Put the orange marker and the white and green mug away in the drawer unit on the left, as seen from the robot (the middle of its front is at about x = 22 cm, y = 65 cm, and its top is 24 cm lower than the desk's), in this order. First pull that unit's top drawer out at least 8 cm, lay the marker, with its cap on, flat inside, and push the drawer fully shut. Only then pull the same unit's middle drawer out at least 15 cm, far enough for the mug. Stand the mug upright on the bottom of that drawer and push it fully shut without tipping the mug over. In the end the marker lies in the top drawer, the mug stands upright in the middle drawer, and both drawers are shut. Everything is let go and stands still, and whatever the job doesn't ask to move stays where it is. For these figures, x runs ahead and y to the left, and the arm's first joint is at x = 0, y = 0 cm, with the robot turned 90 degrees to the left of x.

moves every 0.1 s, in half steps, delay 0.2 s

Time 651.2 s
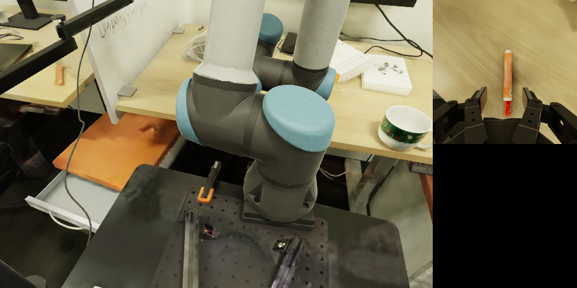C545 R520632444482589542592500539050

hold
hold
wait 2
R497508508498502499482
R495516515498502499482
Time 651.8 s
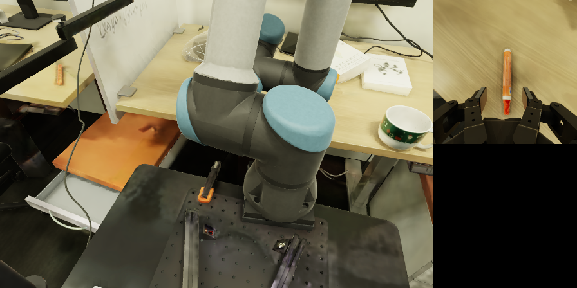C545 R520632444482589542592500540050

R493522521500502500484
R493522521
R493522521
R493522521
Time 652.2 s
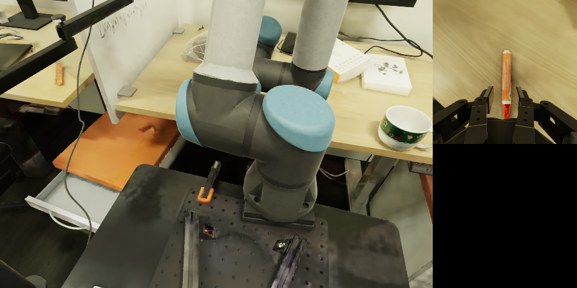C545 R519635447482589542592500538032

R493522521
R493522521501502498500
R494522519
R492522518
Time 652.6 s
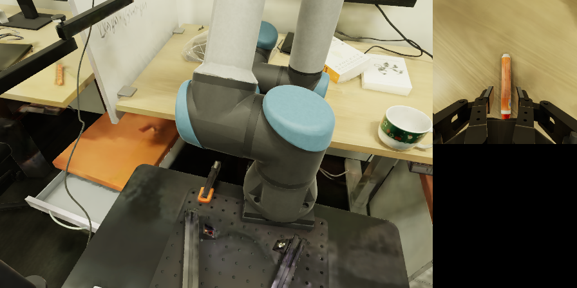C545 R518639450483589542593500538032

R492520516
R495518515
R496514511
R497512509
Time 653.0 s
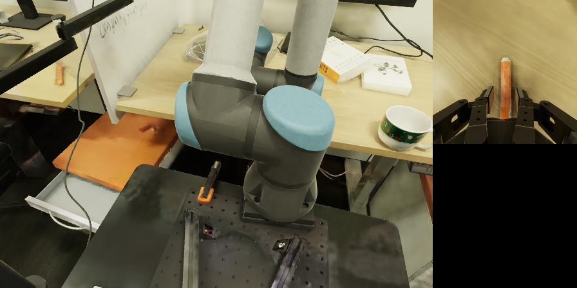C545 R517643452483589542593500538032

R497506508500500500468
R499504504500500500468
R499500504500500500472
R499500502500500500485
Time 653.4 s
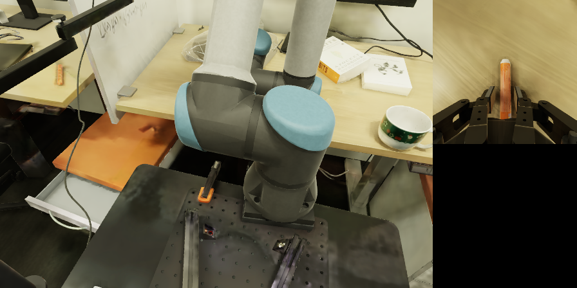C545 R516644453483589542593500538015

R499500502500500500485
R499500502500500500485
hold
hold
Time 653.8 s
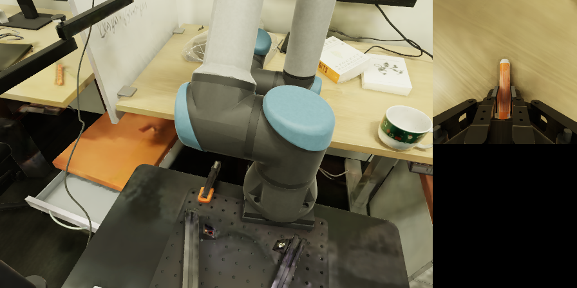C545 R516644454483589542593500538015

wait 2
R500488500508500503490
R498476499513500506490
R498460499520500509490
R496454499522500509490
R496436494528500509490
R492426491532498511490
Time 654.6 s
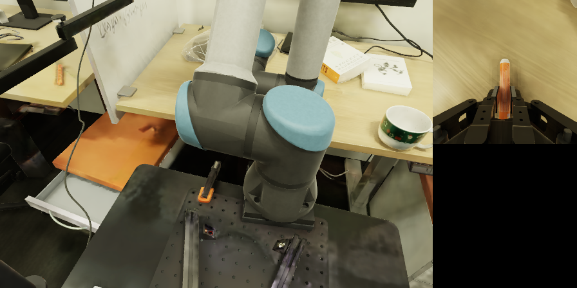C545 R516638454479583552593500538015

R496448492522500505490
R499478496509500503490
hold
hold
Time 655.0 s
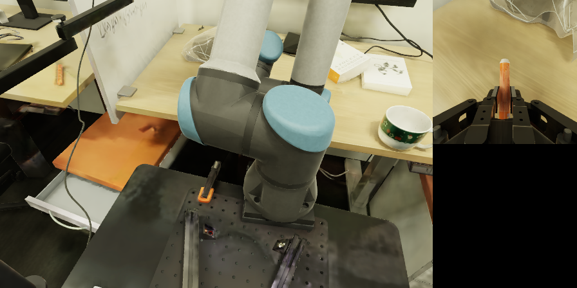C545 R515629453476574562593498538015

hold
hold
R475498500503494503490
R408494499511482516490
R324488484518464534490
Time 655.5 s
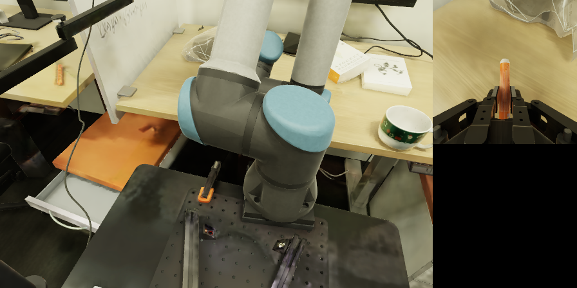C545 R512628453473573563592500540015

R265484451520450547490
R255482412517444550490
R287484391513448544490
R359488411507464530490
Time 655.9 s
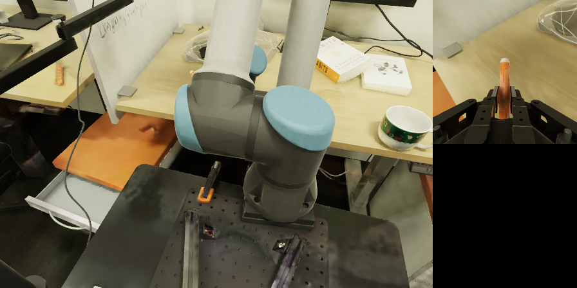C545 R473625442437553557573516566015

R437494456504482514490
R485498489501496504490
hold
hold
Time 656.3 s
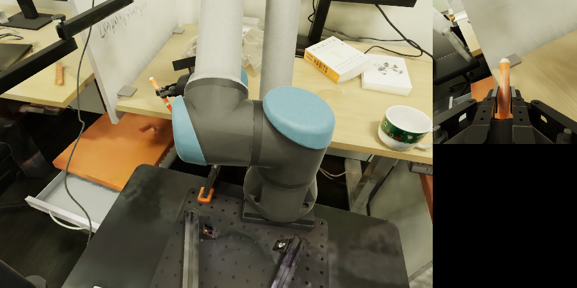C545 R460624434426545550563522574015

hold
hold
R485512499502496501490
R447542495507492504490
R398584477513484513490
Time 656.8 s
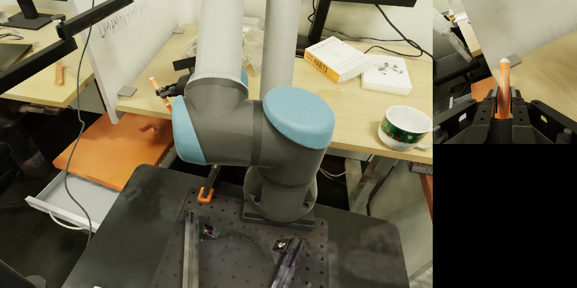C545 R458625434425544550562521575015

R362618439516478520490
R358630400517474525490
R380618380513476523490
R423582403507482517490
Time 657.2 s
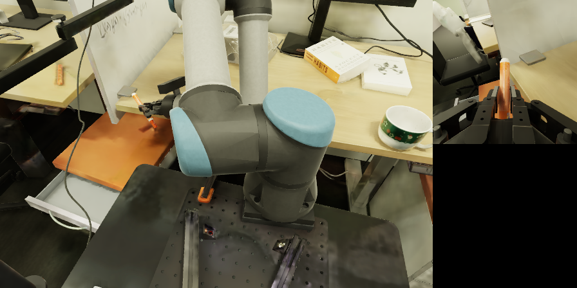C545 R438643425416532544551520584015

R466538449501492509490
R494508487
hold
hold
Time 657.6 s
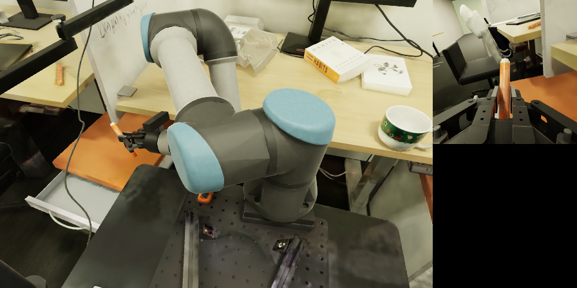C545 R428653413411524538543521588015

hold
R489514501
R463550504497500495490
R421596503495498490490
R379634496494498485490
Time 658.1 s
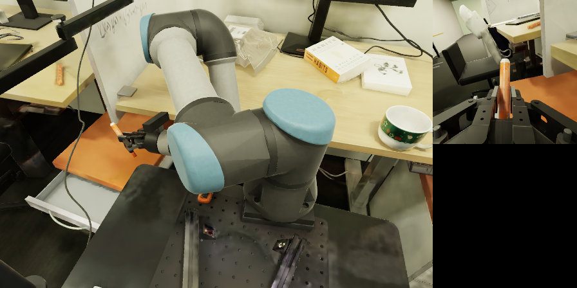C545 R424658413411526538543521588015

R346652480495498484490
R326652459496500482490
R321638436497500482490
R334614422501500484490
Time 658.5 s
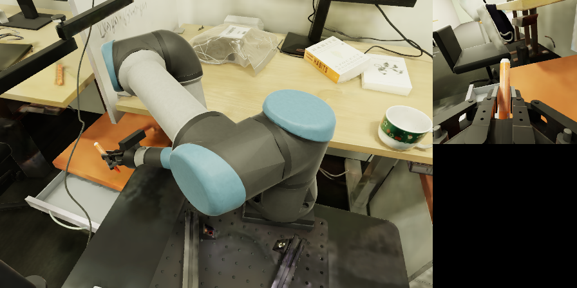C545 R396685409414536536545519587015

R366584422504498489490
R415550444503498492490
R463522473
R492506493
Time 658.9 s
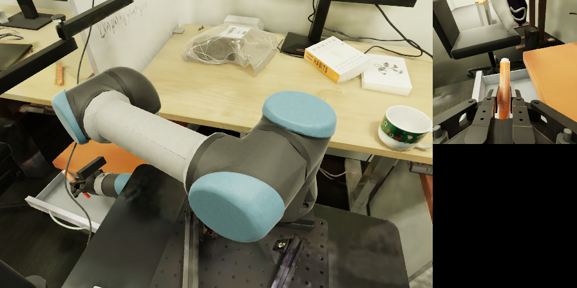C545 R374699397417541536545514588015

hold
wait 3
R494510504497502495490
R490520511497502491490
R487524515496504486490
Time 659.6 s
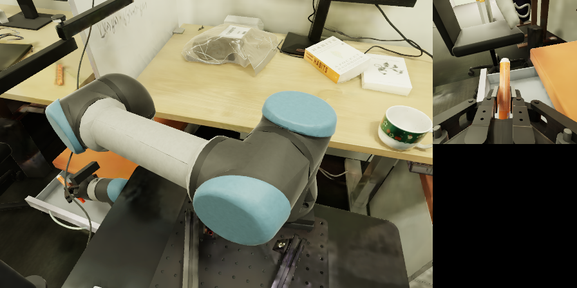C545 R374700397417543536546514588015

R484520516496504486490
R483516513497504484490
R482516515497504484490
R483516513497504484490
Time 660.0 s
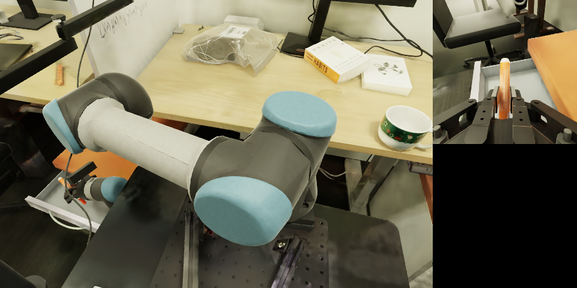C545 R372705399423552537549513586015

R482518515497504484490
R483518513497502482490
R483518513497502482490
R484518511497502482490
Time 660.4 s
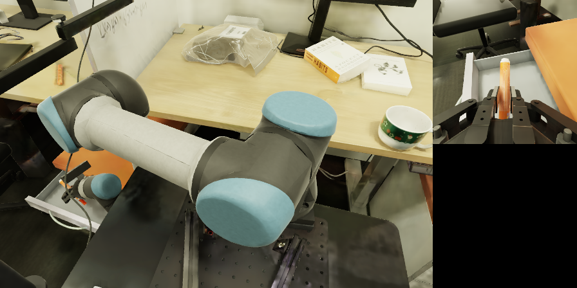C545 R370711401431562537553508585015

R484518511497504482490
R486518510496502480490
R489518509496502480490
R489520507496500482490
